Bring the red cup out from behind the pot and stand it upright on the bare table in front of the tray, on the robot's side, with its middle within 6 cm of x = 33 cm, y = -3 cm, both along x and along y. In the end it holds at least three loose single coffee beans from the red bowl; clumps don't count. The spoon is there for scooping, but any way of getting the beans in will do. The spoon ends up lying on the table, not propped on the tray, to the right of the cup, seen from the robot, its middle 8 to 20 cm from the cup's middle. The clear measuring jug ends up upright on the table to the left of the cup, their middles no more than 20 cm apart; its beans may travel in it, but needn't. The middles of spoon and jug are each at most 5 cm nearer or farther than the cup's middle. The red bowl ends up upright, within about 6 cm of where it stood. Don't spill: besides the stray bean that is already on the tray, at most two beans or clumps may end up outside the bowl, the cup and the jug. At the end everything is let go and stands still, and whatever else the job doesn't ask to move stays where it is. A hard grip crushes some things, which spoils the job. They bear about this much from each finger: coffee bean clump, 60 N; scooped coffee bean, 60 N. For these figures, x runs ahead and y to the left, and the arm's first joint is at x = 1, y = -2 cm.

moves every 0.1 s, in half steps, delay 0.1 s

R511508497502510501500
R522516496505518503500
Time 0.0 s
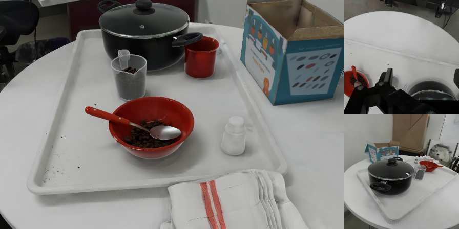C538 R412529427502599483474517595088e303424406

R540528492508532506500
R558536493511542506500
R572542493513550509500
R580548495515556510500
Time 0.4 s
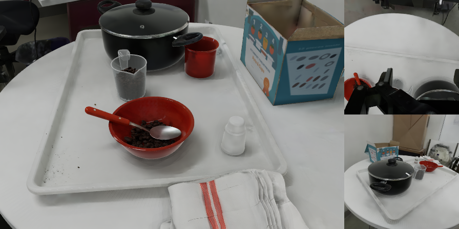C538 R416533425497599486489514598088e310422408

R582550496515558510500
R583550497515558510500
R583550497515558510500
R585548498515558510500
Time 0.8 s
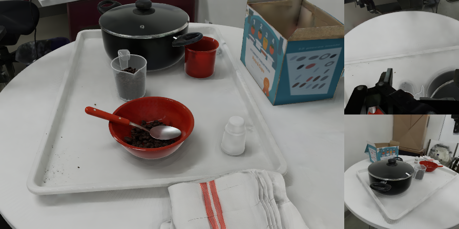C538 R426540424490599494516507599088e327419410

R586548496515558510500
R584550495515560510500
R584550495515560510500
R584550495513558509500
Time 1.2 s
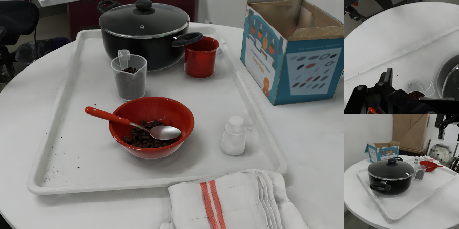C538 R434546423485599503539503592088e341420409

R585550493513558509500
R585550493513558509500
R583548492513558509500
R583548492513558509500
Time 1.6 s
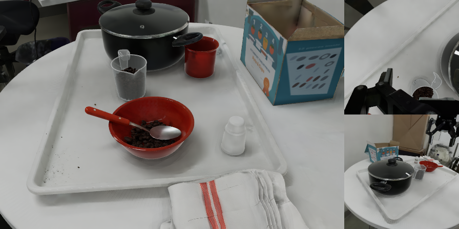C538 R446554421483597515565499576088e357423406

R583548492513558509500
R583550492513560509500
R584552490513558509500
R584554490513558509500
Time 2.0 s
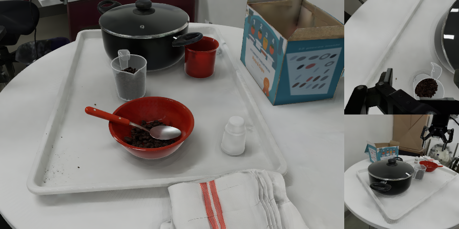C538 R454560420484596525581498558088e367427404

R579554492510548507500
R571552495508538506500
R562548499506528506500
R549536501504522505500
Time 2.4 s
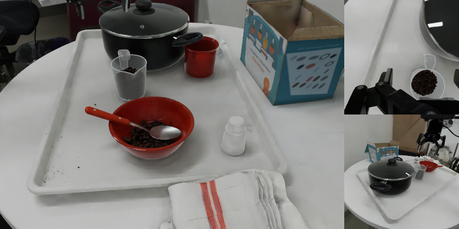C538 R464568418487593533592499538088e378433402

R543530500504516502500
R537524499502512501500
R530520498500510500500
R528518499500508500500
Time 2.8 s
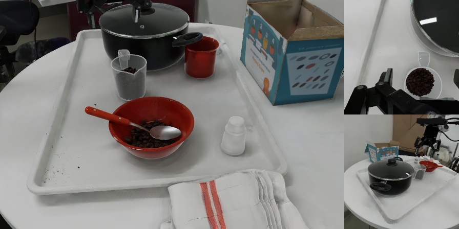C538 R468572419487593535594500534088e383437401

R525518500500508500500
R525518500500508500500
R523518499500508500500
R521514500500508500500
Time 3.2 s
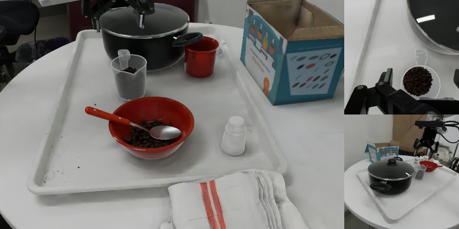C538 R470575419487593535594500533088e385439401

R518510500501506498500
R515506501501506498500
R513502500
R511500501
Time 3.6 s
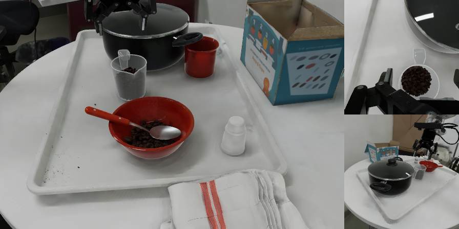C538 R471576418488593535595500533088e387440401

R511500501
R511500501
R509500500
R504502500
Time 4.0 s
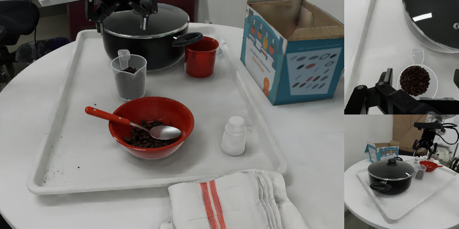C538 R472576419489593536595499531088e387440401

hold
hold
hold
hold
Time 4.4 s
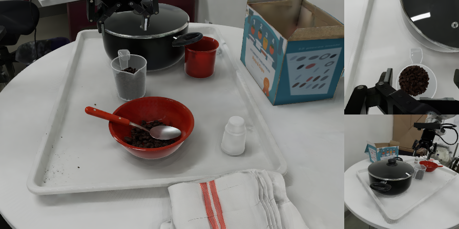C538 R472576419489593536595500530088e387440401

hold
R498518508500500500460
R496536516500500500460
R492562528499500502460
R488580535499498502468
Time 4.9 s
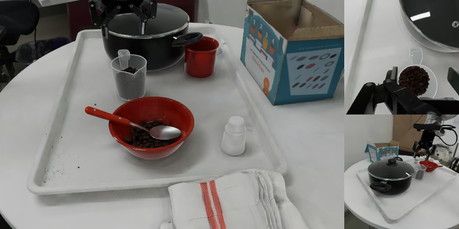C538 R472578419489593536595500530070e388441401

R487580536500498500478
R488574535502498501488
R492556528
R496540520
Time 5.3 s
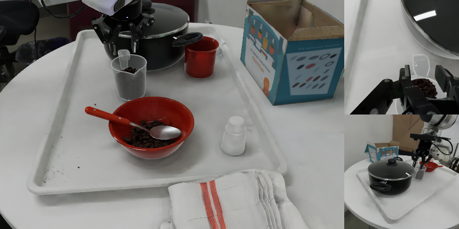C538 R470590424488593535596501530042e393446402

R500524516
R502514513
R502506513
R502502510
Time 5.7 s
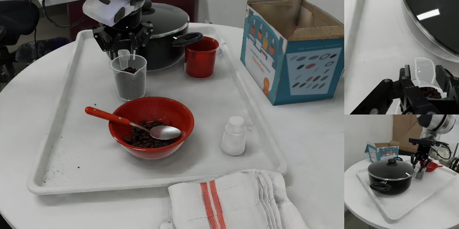C538 R470595425488593535596502529042e395449402

R502500510502496496460
R502500510502496496460
R500500509502496496461
R500500509503496499471
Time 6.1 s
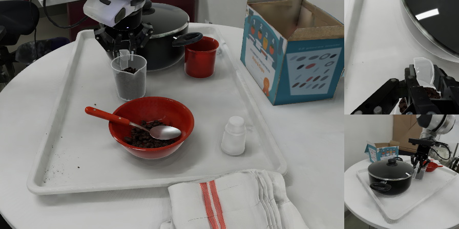C538 R470595425488593535596501529027e396449402

R498500508503496499475
R497500505501496498475
R499500502501498498475
hold
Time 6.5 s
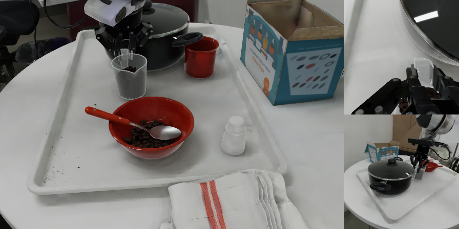C538 R470595426488593535595501530025e396449402

hold
hold
hold
R496490495
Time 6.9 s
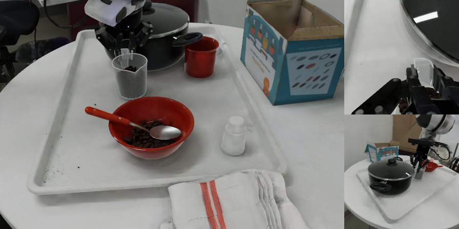C538 R470595426489593535595500530025e395449402

R493480496
R488464493
R482448491
R476436490
R470428489
R470440493
R471454496
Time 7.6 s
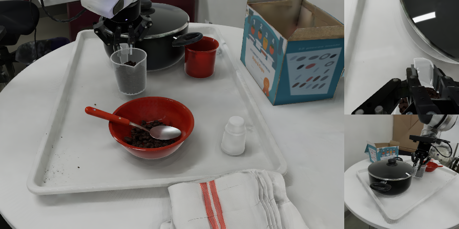C538 R470590425490593535595499530025e393446402

R476468498
R478476499
R485480499
R491484500
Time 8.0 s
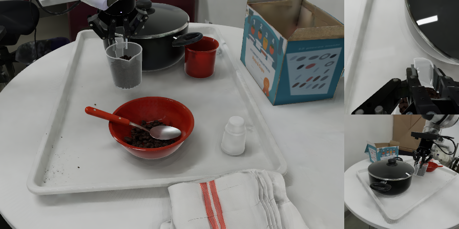C538 R468587425489593535595499531025e390443402

R496490498
hold
hold
R503504499
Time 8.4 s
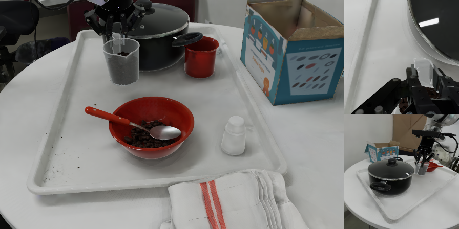C538 R466585425489593536595500531025e389442402

R503504499
R503504499
R503504499
R503504499
R503504499
R503504499
R503504499
R478504507
R453504511
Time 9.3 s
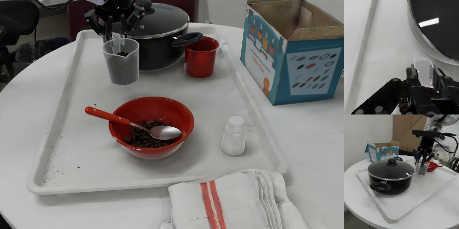C538 R466585425489593536595500530025e388441402

R429504523
R412498533
R415490536
R412484542499498493490
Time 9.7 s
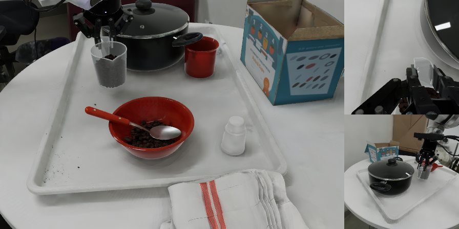C538 R457587427486592536596503529025e387440403

R412482546499496493490
R412482546499496493490
R412484551499496493490
R414484552500496491490
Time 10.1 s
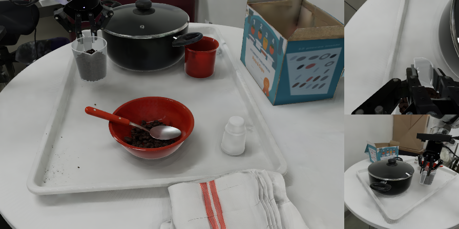C538 R444587436486592536596504528025e381435406

R415486552498496490490
R415486552498494492490
R415486552498494492490
R418486552498494492490
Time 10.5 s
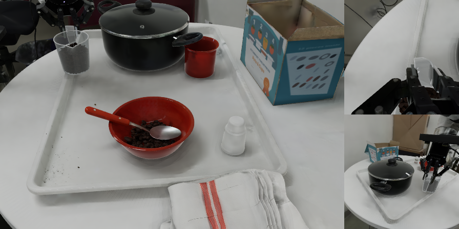C538 R433587443486592537596503528025e376432408

R419488550498496490490
R419492550498496490490
R430494542498496492490
R438504535498494492490
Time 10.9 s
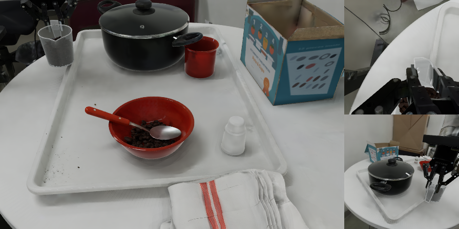C538 R421587452486592537596503528025e372430412

R451512528498494492490
R462516521498494492490
R475522514498494492490
R486528509498494492490
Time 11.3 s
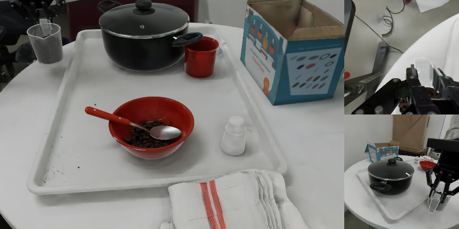C538 R412589457487592536596503528025e371429414

R494532506499496493490
R497530505498496495490
R502528505500496496490
R505526507500494496490
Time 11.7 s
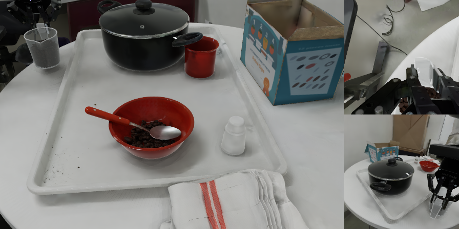C538 R410592457487593535596503528025e374431415

R511524508501494494490
R511522508501496494490
R511522508501496494490
R512516507501496494490
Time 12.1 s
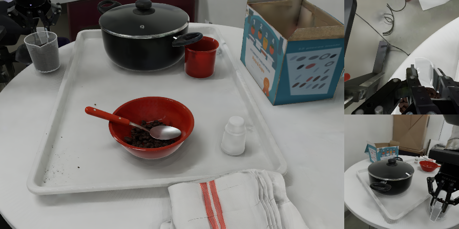C538 R409595457487593535596502529025e377433415

R512512507501496494490
R513506505501496494530
R513504505501496494530
R513504505503496495530
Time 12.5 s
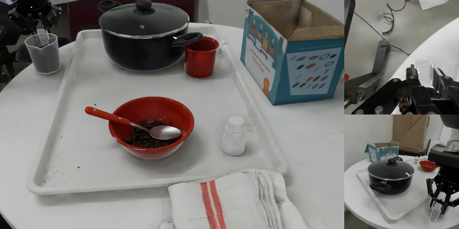C538 R409596458487593535596502529029e378434415

R512504504502496496521
R510506503502498496512
R506506501
R502504501
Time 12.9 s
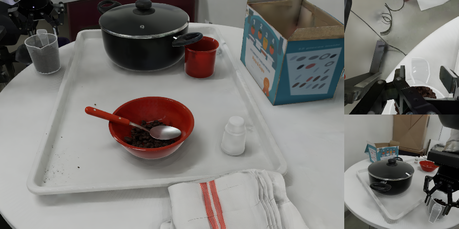C538 R411596458489593536595500530055e379434415

hold
hold
hold
hold
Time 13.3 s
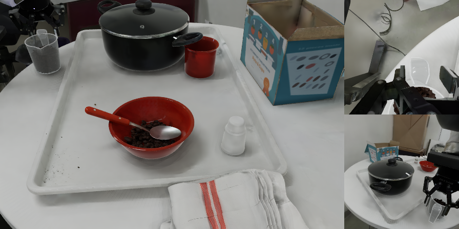C538 R411597458489593536595500530055e379434414

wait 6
R500478500
R500458500
R499430497500498500500
R497406494
R502402471496490503485
R506406451495484502485
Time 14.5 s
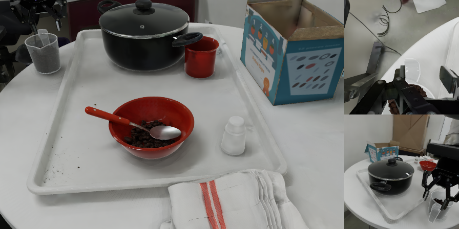C538 R414590459490592537595498532053e374431414

R515432429493476501488
R520456416493470501500
R518476419494472503500
R524490416495470504500
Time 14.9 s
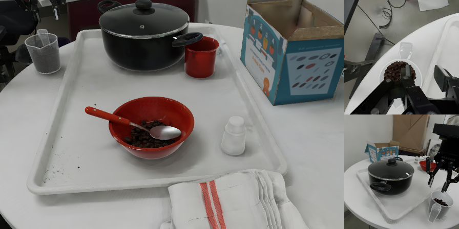C538 R419580451488593534590496543040e363425412

R532496418498466504500
R539498419498464504500
R544502417498462504500
R545508415498460504500
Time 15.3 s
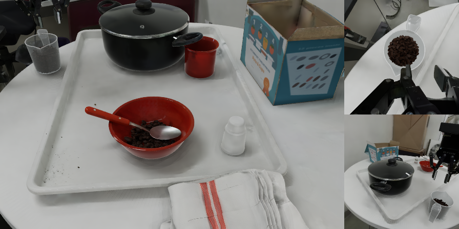C538 R425578437484594529581496559040e364425408

R544512417498460504500
R545514415498460504500
R546514413498460504500
R545514415495460504500
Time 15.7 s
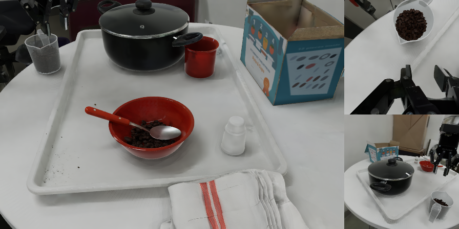C538 R431579427481595525570495571040e368427405

R546514413495460504500
R547514412495460504500
R544514413495462504500
R546514409495460504500
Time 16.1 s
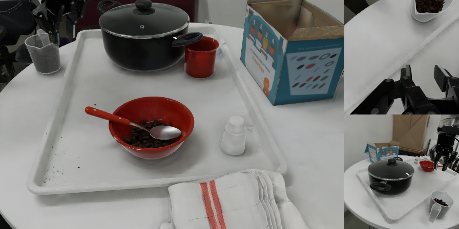C538 R439579416478596520556495583040e372430402

R545514406495460504500
R544514408495460504500
R545514406495460504500
R546514405495460504500
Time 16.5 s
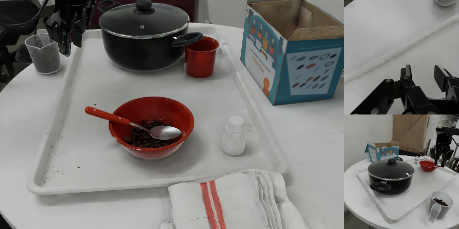C538 R447579404477596515539496592040e377433399

R545514406495462504500
R546514405493460505500
R547514403493460505500
R546514405493460505500
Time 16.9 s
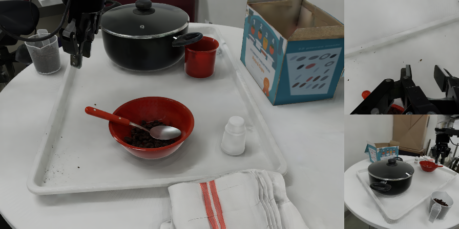C538 R454580392476597509522496598040e381436396

R545516406494466506500
R541518411494470506500
R534518419494474506500
R529518429494478506500
